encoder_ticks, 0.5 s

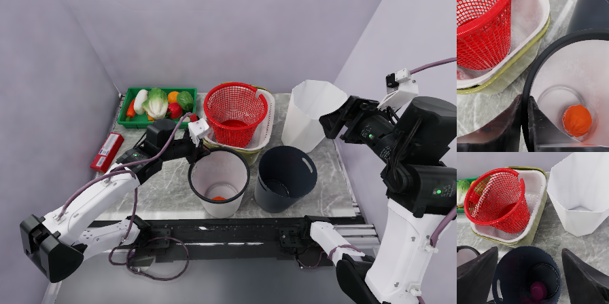R joints -6 55 102 -65 -13 11, 210 -279 467, 94 14 -30, 7 -97 -24, 77. L joints -35 64 54 -17 23 9, 247 60 256, 45 -79 -41, -86 -50 3, 9. Camera -124 6 864, 51 -2 -86, -1 -100 2
1985,2676,3205,1309,1904,2169,77,1644,2771,2662,1852,2313,2153,9

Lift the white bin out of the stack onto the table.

1985,2676,3205,1309,1904,2169,78,1644,2775,2662,1859,2288,2150,0
